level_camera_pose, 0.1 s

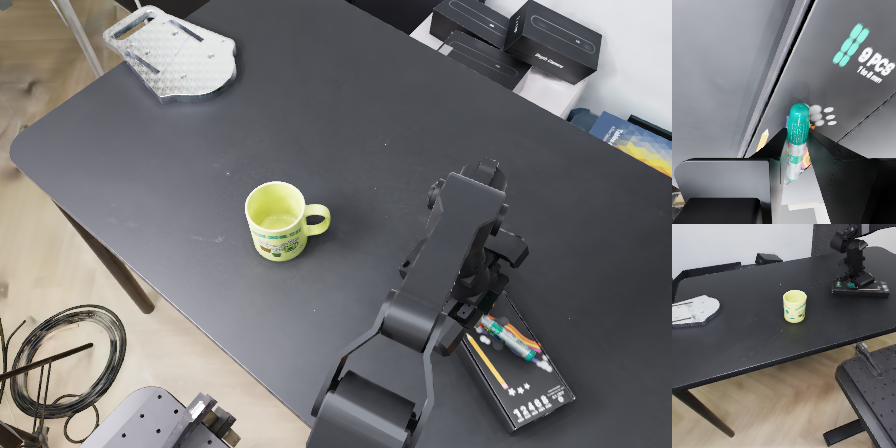R 195 725 283, 32 93 -18, 65 -8 75, 14. Camera 774, 0 86 51, 100 0 0
R549681321532593482565492575014

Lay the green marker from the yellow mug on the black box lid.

R549681321532593482566492575000
